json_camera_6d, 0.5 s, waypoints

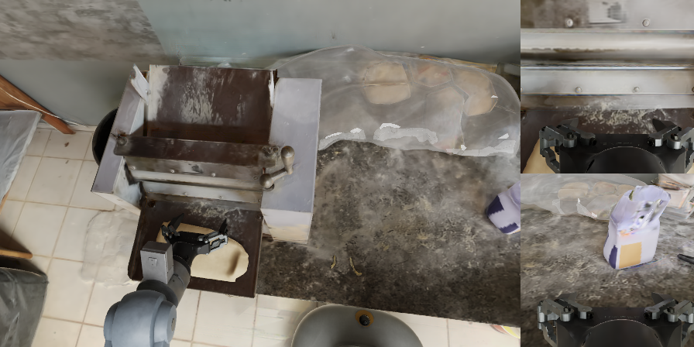R 699 272 762, -6 -53 85, 99 -15 -2, 103. L -130 101 744, 18 -43 88, 98 10 -15, 103. Camera 972, -11 -36 -93
{"right": {"position": [0.699, 0.272, 0.762], "rotation": [-0.133, -0.835, -0.534, 0.989, -0.146, -0.017], "gripper": 0.103}, "left": {"position": [-0.130, 0.101, 0.744], "rotation": [0.020, -0.897, -0.442, 0.984, 0.096, -0.150], "gripper": 0.103}}

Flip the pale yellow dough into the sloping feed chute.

{"right": {"position": [0.699, 0.272, 0.762], "rotation": [-0.133, -0.835, -0.534, 0.989, -0.146, -0.017], "gripper": 0.103}, "left": {"position": [-0.134, 0.127, 0.746], "rotation": [0.020, -0.899, -0.437, 0.984, 0.096, -0.152], "gripper": 0.103}}
